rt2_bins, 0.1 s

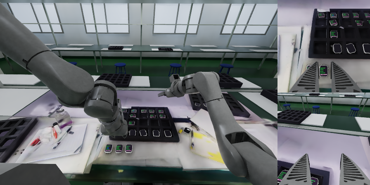R 475 -179 116, 76 13 -64, 17 -99 1, 100. L 134 119 82, 39 0 -92, -1 -100 0, 39. Base. Camera -240 24 553, 86 0 -51, 0 -100 1

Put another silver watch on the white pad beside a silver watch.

0 123 142 127 127 137 136 128 133 148 131 127 127 129 172 128 128 128
